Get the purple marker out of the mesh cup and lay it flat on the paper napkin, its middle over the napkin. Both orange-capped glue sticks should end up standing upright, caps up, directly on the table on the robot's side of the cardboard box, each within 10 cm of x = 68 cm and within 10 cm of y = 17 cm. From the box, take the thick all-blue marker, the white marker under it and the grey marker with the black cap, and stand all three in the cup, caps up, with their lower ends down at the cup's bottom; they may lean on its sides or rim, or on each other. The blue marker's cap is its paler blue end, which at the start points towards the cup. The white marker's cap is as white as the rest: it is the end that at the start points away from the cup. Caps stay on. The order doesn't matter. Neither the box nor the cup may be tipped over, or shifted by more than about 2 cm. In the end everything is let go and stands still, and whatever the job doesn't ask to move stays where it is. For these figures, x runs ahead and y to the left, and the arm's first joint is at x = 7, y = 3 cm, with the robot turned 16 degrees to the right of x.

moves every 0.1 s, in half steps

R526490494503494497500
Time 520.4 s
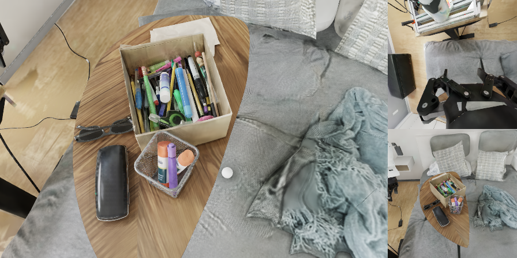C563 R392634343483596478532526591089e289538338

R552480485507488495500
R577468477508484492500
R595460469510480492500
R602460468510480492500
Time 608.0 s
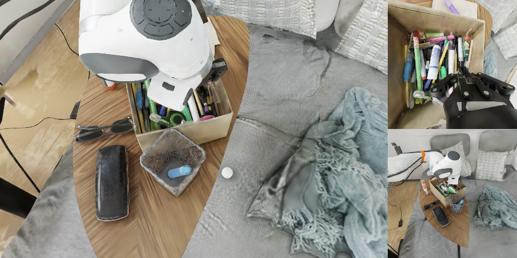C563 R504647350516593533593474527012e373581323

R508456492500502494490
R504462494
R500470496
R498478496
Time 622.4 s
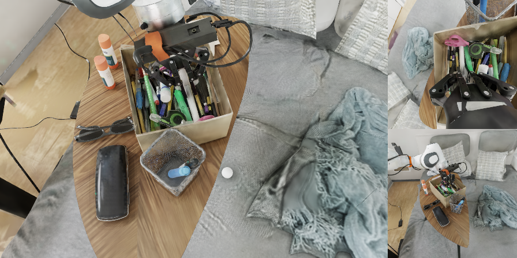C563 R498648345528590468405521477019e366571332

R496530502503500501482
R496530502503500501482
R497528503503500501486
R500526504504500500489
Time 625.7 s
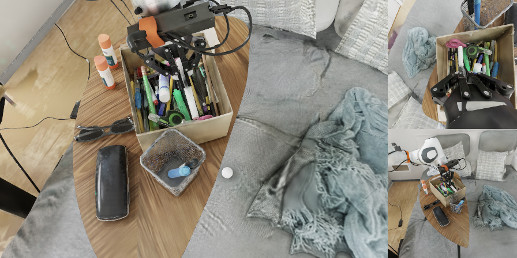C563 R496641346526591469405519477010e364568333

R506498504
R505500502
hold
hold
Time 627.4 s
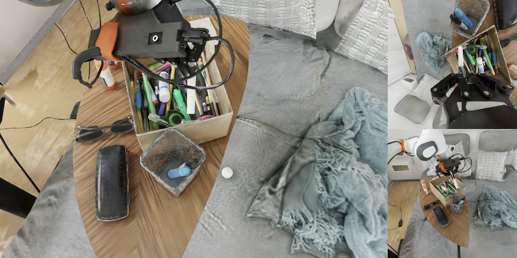C563 R498617336536593498410535526010e355559322

R477470451541532494491
R478472453540532496491
R478472453540532496491
R481476454540532496491
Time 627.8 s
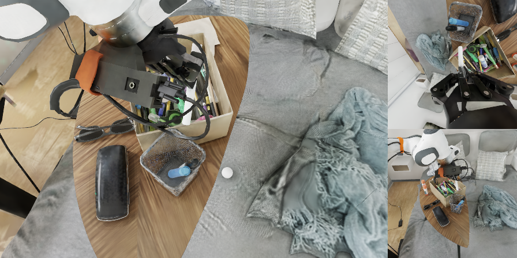C563 R498613327540591511418530548010e352556317

R481478456540532498491
R480484456541530500491
R480486458542530502491
R480492458542530502491
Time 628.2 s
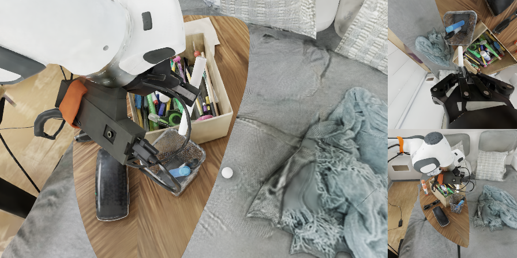C563 R497611319544587524428518567010e349555311

R481498460543528504491
R479508461544528506491
R482514462544526506491
R482538468537522506491
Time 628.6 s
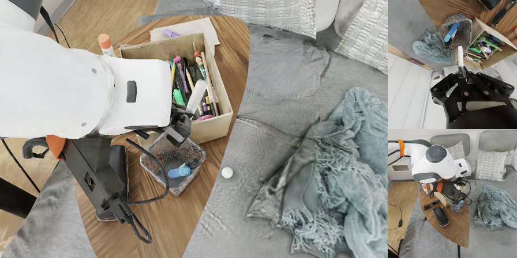C563 R496613310547581536439500579010e347556307

R484558476531518507491
R484578492519510505491
R485588506512504502491
R486566514
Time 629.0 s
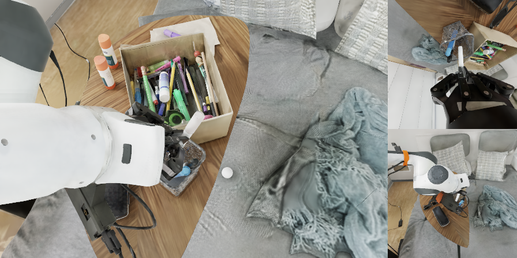C563 R494624306548578540446490584010e347557303

R486556519
R486546514501494497491
R486540512498494496491
R489532511498494496491
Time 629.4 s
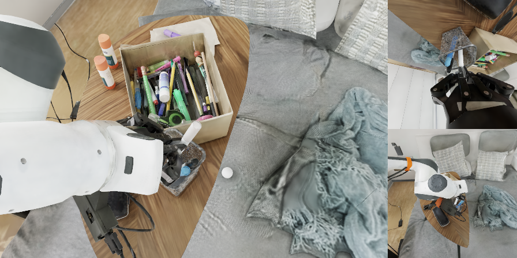C563 R493631306548578540447489584010e348557302

R489528511498492496491
R490522513501492497491
R492520512501492497491
R494518511500492496491
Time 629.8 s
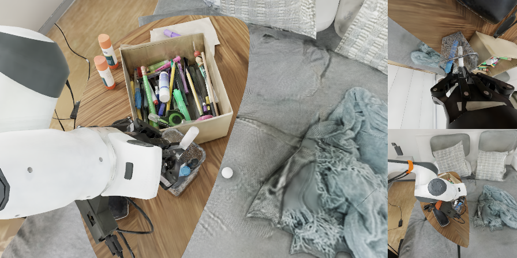C563 R492636306547578540447489584010e348558302

R494512511500492496491
R495512513500494496491
R495512513500494496491
R495510513498494496491
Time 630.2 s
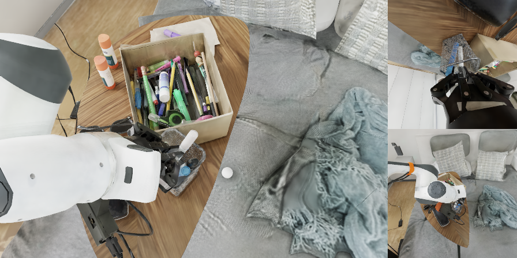C563 R492639306548578540447489584010e348558301

R495506515498492496491
R497500514499492498491
R497498514501492497514
R497496514501492497510
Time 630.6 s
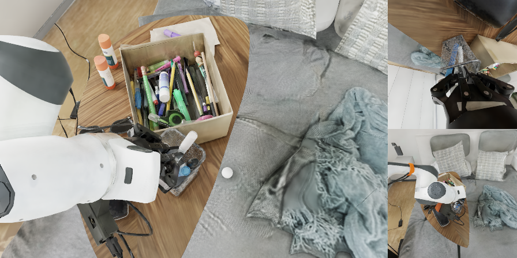C563 R492640306548578540447489584010e348558301

R497496514501492497509
R496496512499494498500
R496498506
R497500503
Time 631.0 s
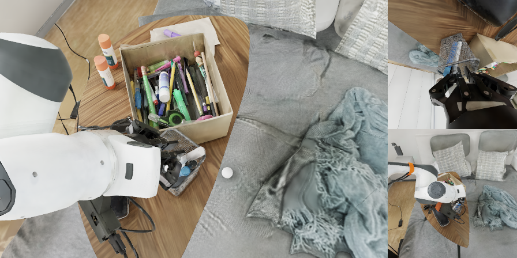C563 R492639307548577541445490583019e348558301

R496502500
R496502500
hold
hold
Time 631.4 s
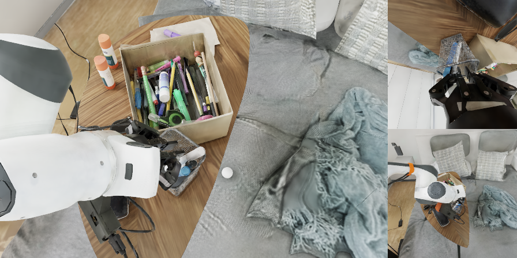C563 R491640307548577542444490582019e348558301

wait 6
R490474491
R480452484
R469426478500500500540
R461408475500500500540
R447388472501500502540
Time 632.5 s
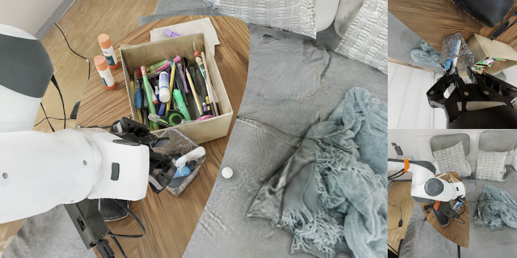C563 R488631304548578541444491582038e344555301

R435376473503500501540
R434382478503502501540
R438392482503502501537
R456432493503502501528
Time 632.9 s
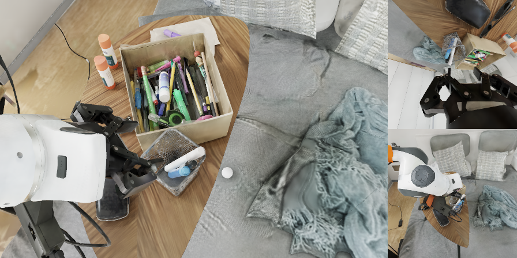C563 R481613299548578541443492582076e336549304

R472466501503502501518
R485492506505502502508
R494502507
R496502506
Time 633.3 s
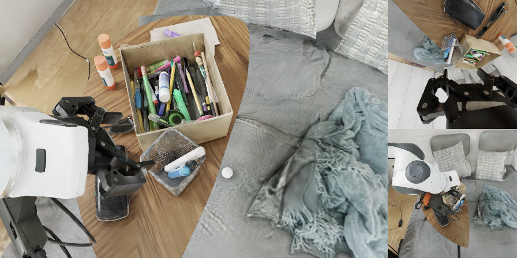C563 R478611299547578541443492582089e333547306

R500498504
R499496503
R501496502
hold
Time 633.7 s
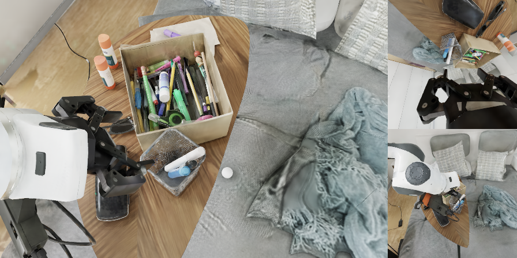C563 R478611300547577542444490582089e333547306

hold
hold
hold
hold
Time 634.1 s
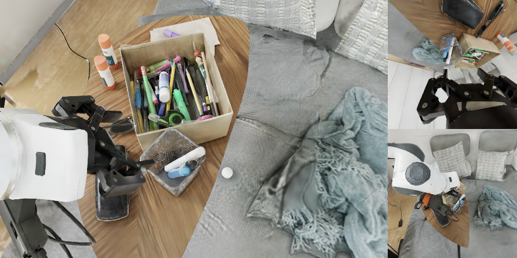C563 R478611300547577542444490582089e333547306

hold
hold
hold
hold
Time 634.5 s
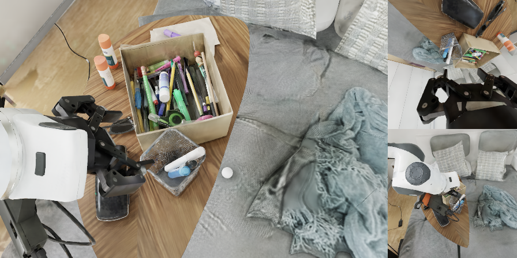C563 R478611300548577542444490582089e333547306

hold
hold
hold
hold
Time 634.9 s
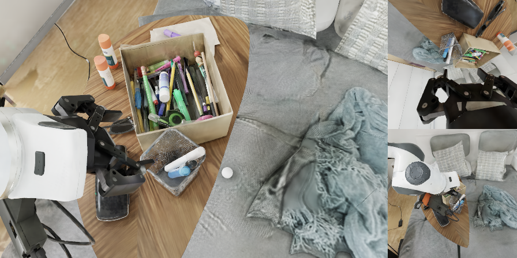C563 R478611300548577542444490582089e333547306

done
